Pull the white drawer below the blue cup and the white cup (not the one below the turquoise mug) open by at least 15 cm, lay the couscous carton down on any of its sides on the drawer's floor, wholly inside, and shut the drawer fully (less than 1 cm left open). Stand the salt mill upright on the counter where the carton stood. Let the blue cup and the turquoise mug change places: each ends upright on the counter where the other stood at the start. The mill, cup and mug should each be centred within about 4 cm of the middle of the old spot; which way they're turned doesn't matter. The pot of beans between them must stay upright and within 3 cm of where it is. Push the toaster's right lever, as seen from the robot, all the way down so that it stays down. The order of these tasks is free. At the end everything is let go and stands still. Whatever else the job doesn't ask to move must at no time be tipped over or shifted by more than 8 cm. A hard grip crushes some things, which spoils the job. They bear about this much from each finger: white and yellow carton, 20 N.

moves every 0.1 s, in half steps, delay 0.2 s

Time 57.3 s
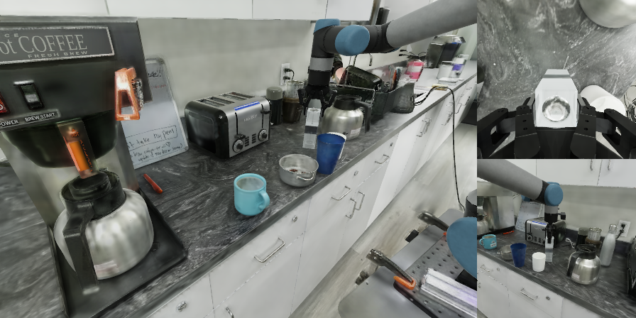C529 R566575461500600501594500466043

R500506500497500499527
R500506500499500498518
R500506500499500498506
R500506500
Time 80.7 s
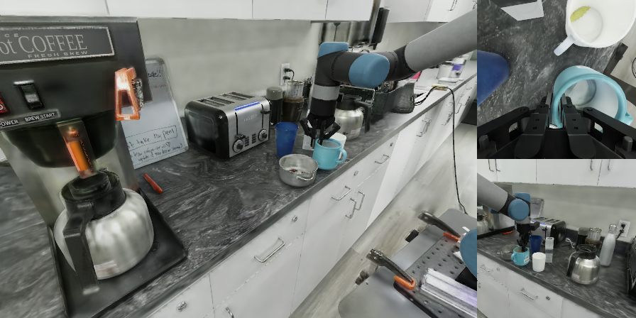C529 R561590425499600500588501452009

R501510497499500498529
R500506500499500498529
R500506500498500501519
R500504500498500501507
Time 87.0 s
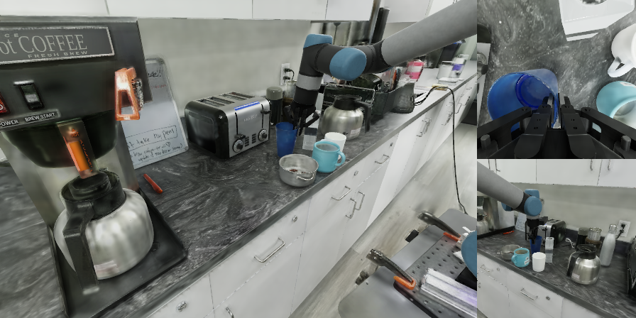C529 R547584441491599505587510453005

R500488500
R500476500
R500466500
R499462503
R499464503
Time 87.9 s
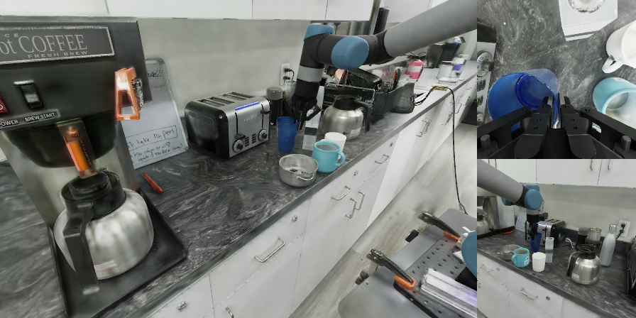C529 R548577441491600504588509453005

R499456503
R497456503
R498456505
R498462505
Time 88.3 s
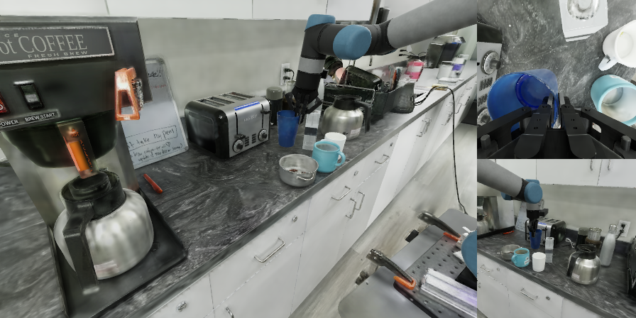C529 R548571440491600504588509453005

R499462503
R499462503
R499456503
R499456503
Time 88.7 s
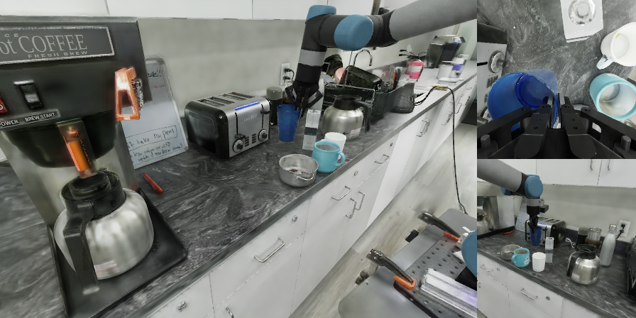C529 R548566441491600504588509453005

R499460503
R499474503
R499484503
R499490503
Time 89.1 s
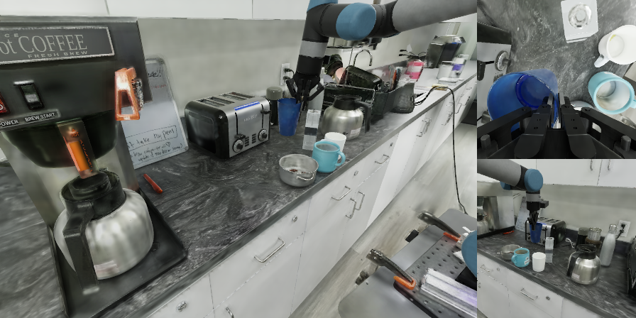C529 R547561441491600504588509453005

R499490503
R499490503
R501492502
R500496500
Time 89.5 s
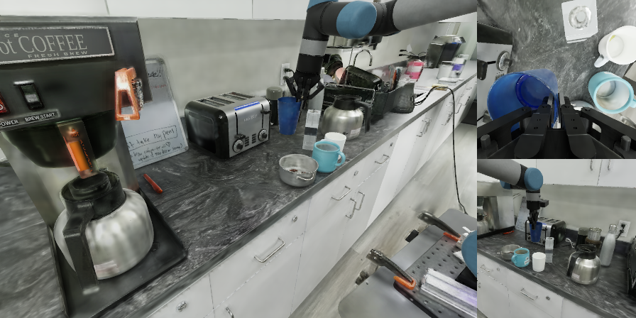C529 R547560441491600504587510453005

hold
hold
hold
hold
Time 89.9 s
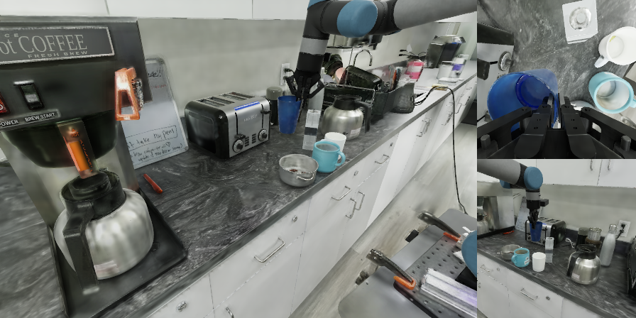C529 R547560441491599505587510453005

R483506482
R440520436
R387540368
R353558299
R348568250
R406548325
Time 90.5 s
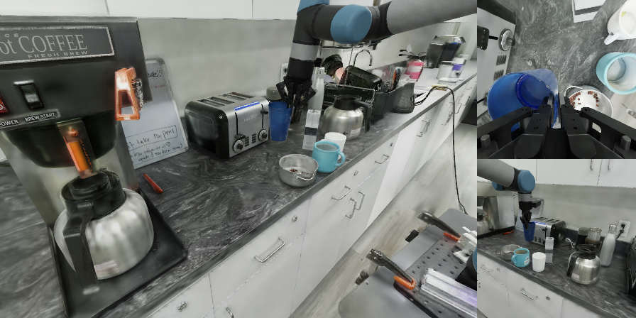C529 R531565422491599505587510453005

R424546321
R441546317
R438554276
R468536350
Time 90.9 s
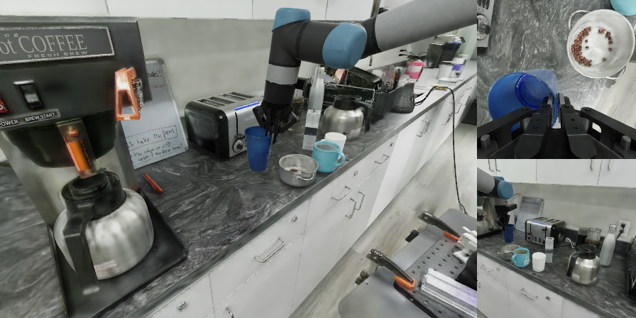C529 R514574386491599505587510453005

R489518430
R498506482
R502504499
hold
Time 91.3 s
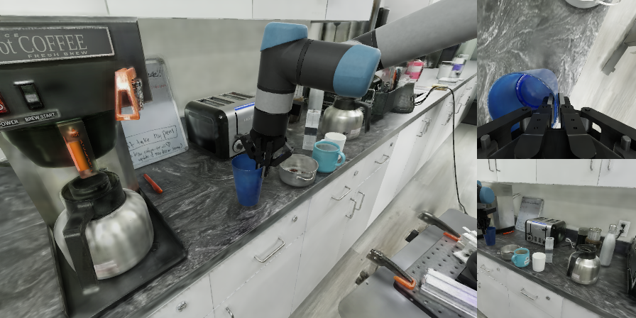C529 R510578367491599505587511453005

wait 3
R502514499
R502526499
R502528499
R500522500
R500518500
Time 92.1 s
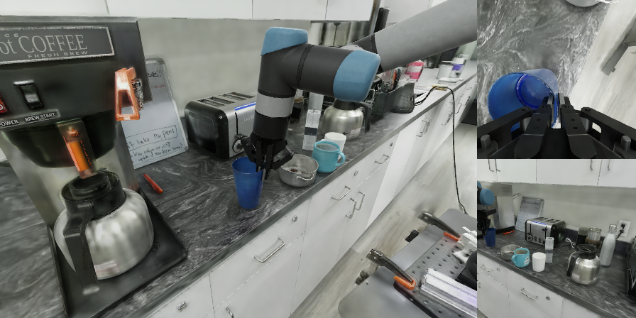C529 R510582367491599505587510453005

R500514500499500498533
R500508500499500498533
R500502500499500498533
R500502500500500500522
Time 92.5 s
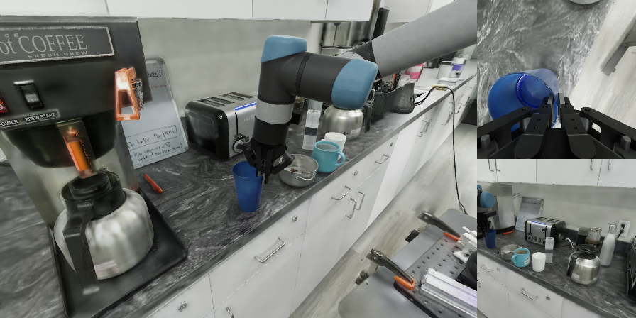C529 R510584367491599505587510453010

R500502500500500500510
hold
hold
hold
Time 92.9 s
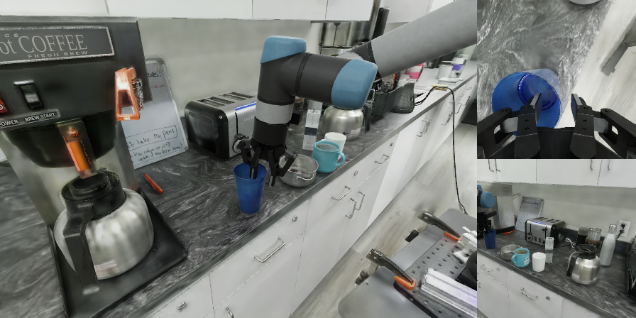C529 R510584367491600505588510453038

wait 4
R498488501
R498476501
R500466500
R500466500
R500466500
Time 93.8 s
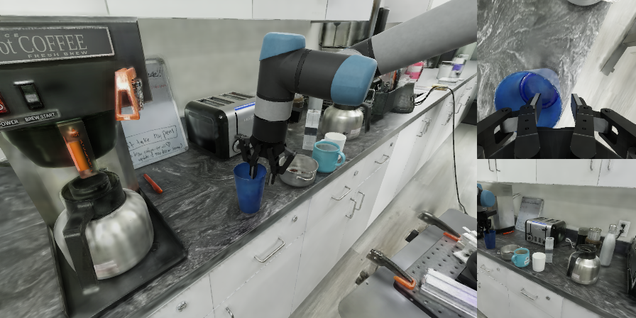C529 R510581367492600505588509453038

R498464501
R500462500
R500464500
R500476500
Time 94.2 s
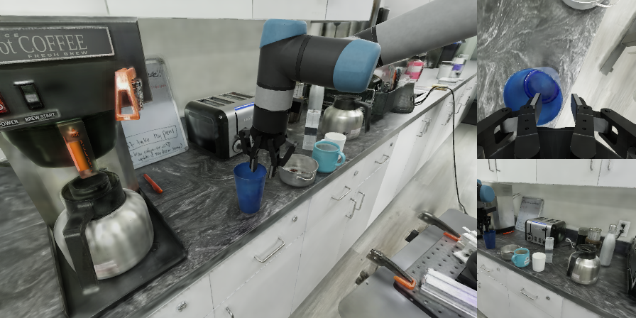C529 R510576367492600505588509453038

R500486500
R500494500
R500494500
R500496500
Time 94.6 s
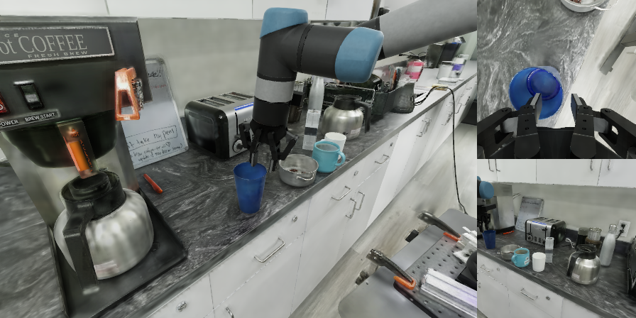C529 R510573367492600505588509453038

R500496500
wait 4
R499498503
R498498511501496502500
R495496523501490502500
R494496538503484503500
R492494551503480503500
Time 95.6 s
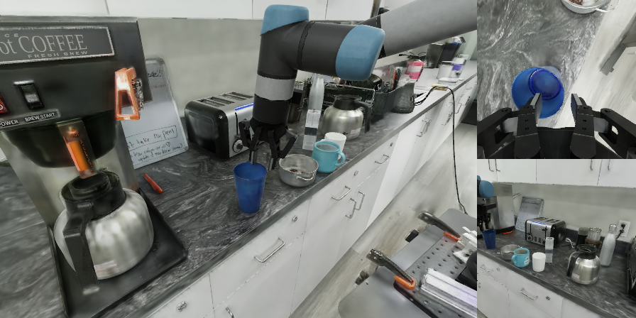C529 R510572368491599505588510454038

R492494564506476504500
R490492575506472504500
R491492585508468504500
R493490596510466503500
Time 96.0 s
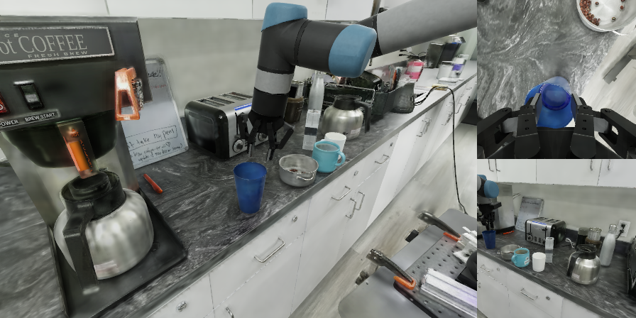C529 R508570379487599507594514468038

R497490602512462504500
R499488608514460504500
R505488613514458504500
R509486618516460503500
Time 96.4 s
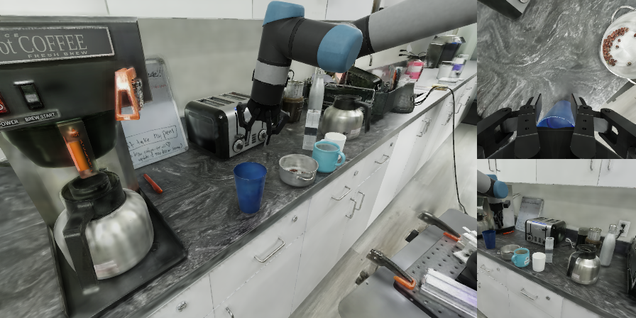C529 R508568396483598510598518492038

R514486620518458502500
R517486623519458500500
R523488621519458500500
R526488620518460498500
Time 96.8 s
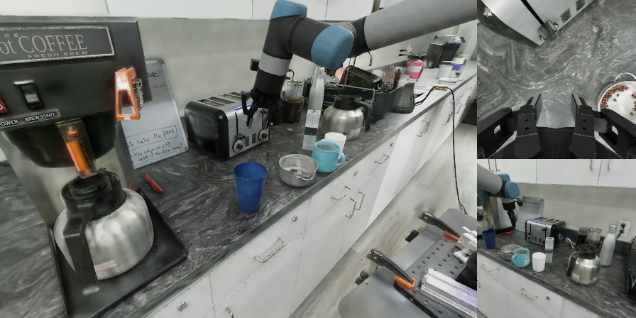C529 R510565417478596516596519520038

R531488616518460498500
R534488611520462495500
R536490604520466495500
R535490596520468495500
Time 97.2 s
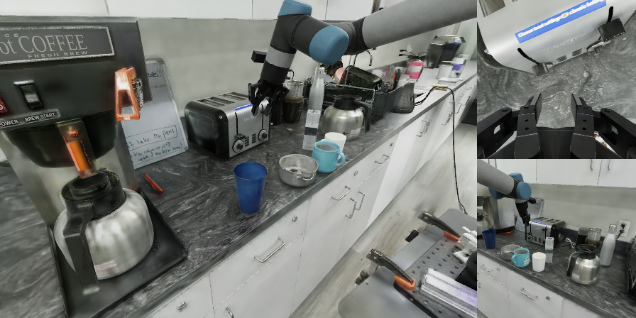C529 R515562438474594521588514545038

R534492588518472496500
R533494577515474495500
R529496566513478495500
R525496555509482495500
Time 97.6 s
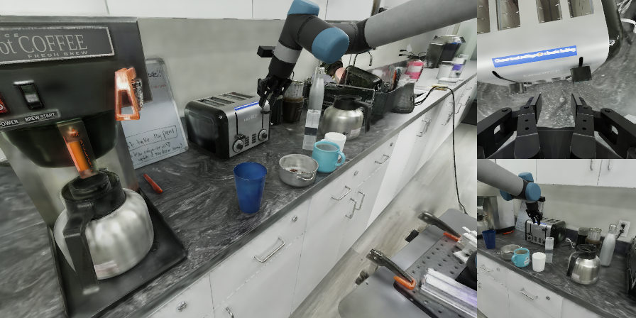C529 R521559453473592527579505561038

R521498542508488497500
R514500527504492499500
R506504513
R501506504
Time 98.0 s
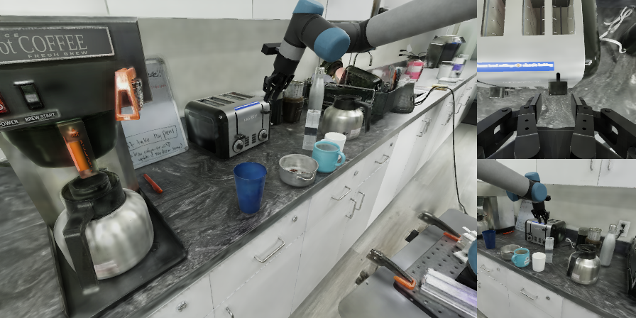C529 R525558460472591530573500568038

R501508502
R501508502
R501506502
hold
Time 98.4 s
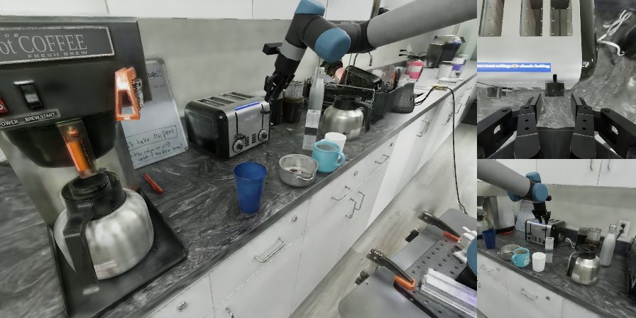C529 R525559461472591530572500569038

hold
hold
hold
R492510503500500500462
R487520506500500500462
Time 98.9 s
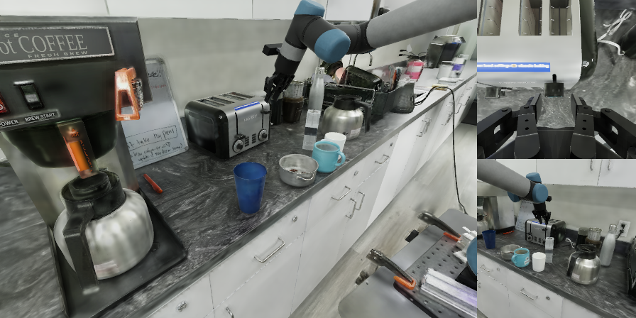C529 R525559462472591529572500569038

R482526508500500500463
R487526506500500500478
R491528503500500500493
R494530502
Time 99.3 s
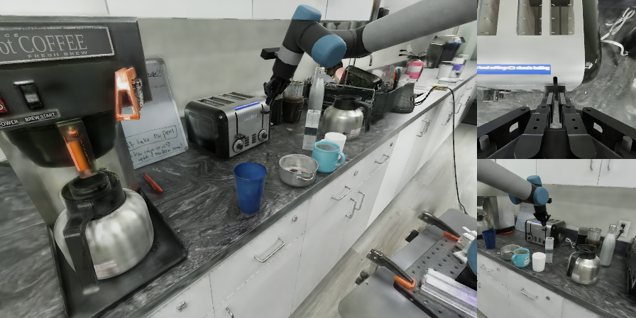C529 R523563463472591529572500569001

R496524499
R497526499
R497528497
R497536499
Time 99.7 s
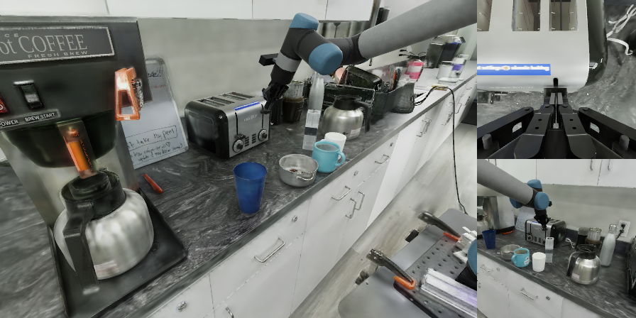C529 R523567463472591529572500569001

R497528499
R499530498
R499530496
R499536496
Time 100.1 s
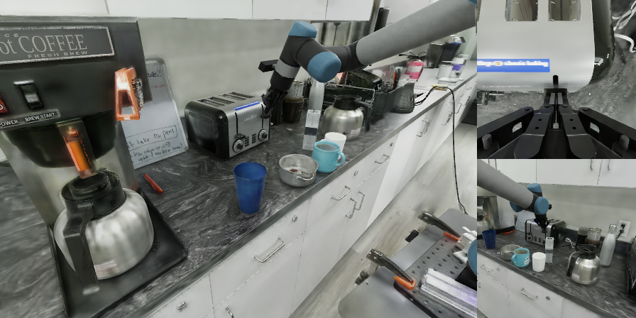C529 R523572463472591529572500569001

R499530496
R499530498
R499528498
R499528496
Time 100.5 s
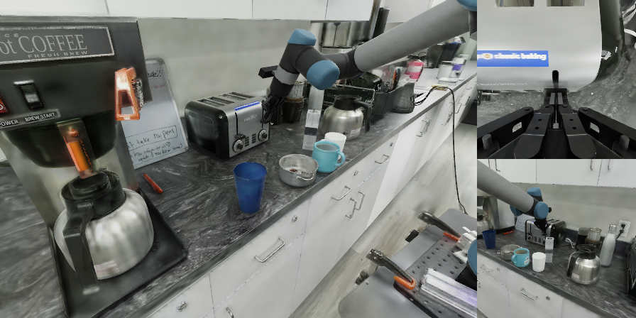C529 R523577463472591530572500569001

R499520496
R499516498
R499514498
R499514498
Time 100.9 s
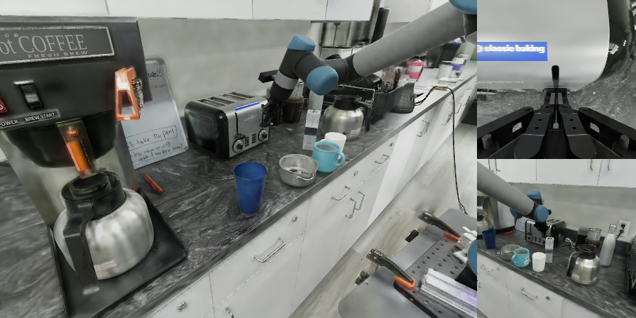C529 R523581463472591529572500569001

R499508496
R499504498
R499490498499500498540
R499480498499500498540
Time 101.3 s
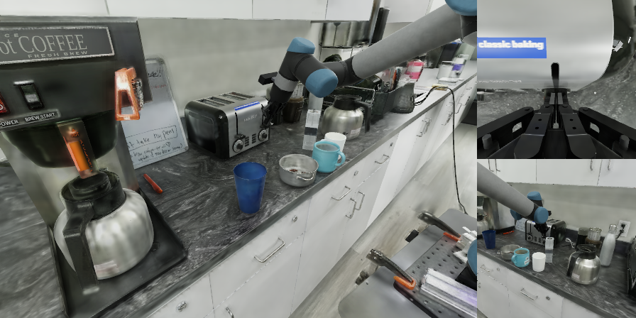C529 R523582463472591529572500569001

R499472498500500500540
R499468498501500502540
R497462499503500501540
R497464499502500499540
